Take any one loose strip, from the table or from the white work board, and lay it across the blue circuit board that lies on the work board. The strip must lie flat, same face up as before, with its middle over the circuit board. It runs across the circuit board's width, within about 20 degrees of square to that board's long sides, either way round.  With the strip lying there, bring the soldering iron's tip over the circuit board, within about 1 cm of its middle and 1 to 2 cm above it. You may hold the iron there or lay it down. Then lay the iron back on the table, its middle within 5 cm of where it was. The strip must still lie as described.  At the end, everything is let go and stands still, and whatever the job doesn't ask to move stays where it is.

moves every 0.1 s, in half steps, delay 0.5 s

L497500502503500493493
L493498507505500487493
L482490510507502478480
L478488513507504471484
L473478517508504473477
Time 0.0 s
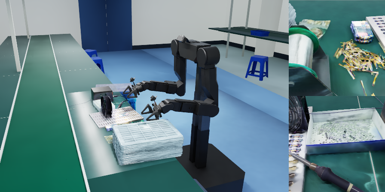C521 R466687740413535464463503593100e574687793 L503686638411535470468499595100e619687667

L474478515508504473486
L475480517508502473477
L474486518509502472485
L473490524511504470477
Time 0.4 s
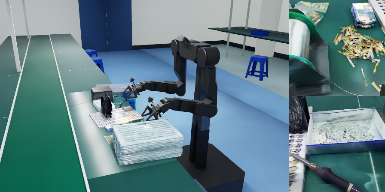C521 R466687740413535464463503593100e574687793 L502690639418551473469499595079e615687665

L475498520512504468486
L474508515509502467486
L473518514509502467494
L477534516512504465500
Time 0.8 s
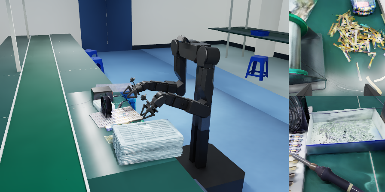C521 R466687740413535464463503593100e574687793 L499687640432570478470501595047e603686661

L478540513512504465500
L496548466490508454500e437360300
L492546464492506457500
L481546508507506461500
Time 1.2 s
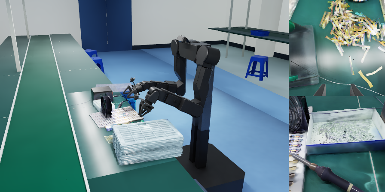C521 R466687740413535464463503593100e574687793 L496687642451586484471502596022e589681654

L486548512508504463500e423430480
L492530491500500476500
L494520480495498486500
L500526490499498488500
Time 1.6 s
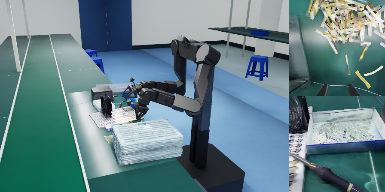C521 R466687740413535464463503593100e574687793 L492694643473596492473500596020e578662626

L502532499502500489500e475472495
L498526511505502489500e471466493
L494506495495504493500
L496506488
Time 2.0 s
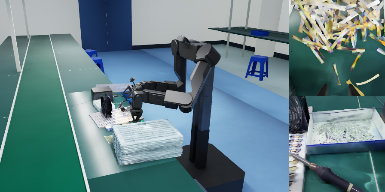C521 R466687740413535464463503593100e574687793 L488700645492600498475499597020e565651622

L503516498
L507522503e488480494
L505520504e484474491
L503508491493502497500
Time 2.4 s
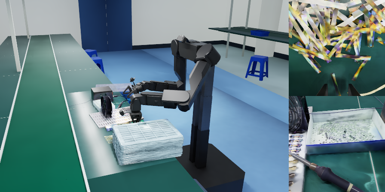C521 R466687740413535464463503593100e574687793 L489705646498600500476500597020e562647622

L505508497
L506506501
L507506500
L506506501
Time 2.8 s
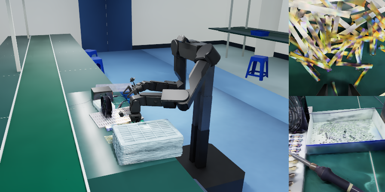C521 R466687740413535464463503593100e574687793 L488707646498600502475498597020e561645621

L504506499
L504506499
L504506499
L504506499
L504504499
L504506499
L504504499
L504504499499500498480
L504504499499500498480
L502506506500502500494
L502504506
L502504506
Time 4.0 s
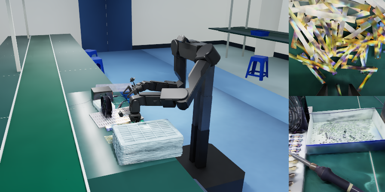C521 R466687740413535464463503593100e574687793 L488707645498600500476500597020e559643621

L503504508
L503504508
L503504508
L503504508
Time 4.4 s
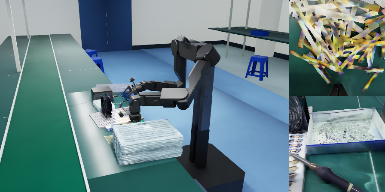C521 R466687740413535464463503593100e574687793 L488707644499600499474501597001e559643620

L503504508
L503504508
L503504508
L503504508
L503504508
L499490513
L497476517
L489458527500508500500
L479442536501516504500e468450493
L464446542501528509500e459442494
L457454537497540509500
L467476540499538506500
L473488548499538503500
L469486551501538504500e458464520
